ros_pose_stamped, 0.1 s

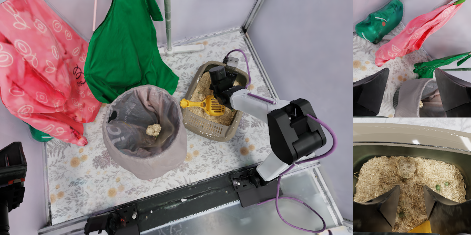R 449 -314 40, 63 -47 -62, -55 -83 6, 45. L 241 334 415, 89 35 -30, 46 -65 61, 87. Camera 144 -1 767, 26 -7 -96, -27 -96 0
right_pose: {position: {x: 0.4493, y: -0.3138, z: 0.0397}, orientation: {x: 0.865, y: -0.247, z: 0.409, w: 0.153}}
right_gripper: {position: 0.0446}
left_pose: {position: {x: 0.2408, y: 0.3342, z: 0.4147}, orientation: {x: 0.693, y: 0.409, z: 0.586, w: 0.093}}
left_gripper: {position: 0.0874}

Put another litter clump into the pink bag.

right_pose: {position: {x: 0.4703, y: -0.3189, z: 0.0401}, orientation: {x: 0.848, y: -0.278, z: 0.428, w: 0.148}}
right_gripper: {position: 0.0454}
left_pose: {position: {x: 0.2408, y: 0.3345, z: 0.4146}, orientation: {x: 0.693, y: 0.409, z: 0.586, w: 0.093}}
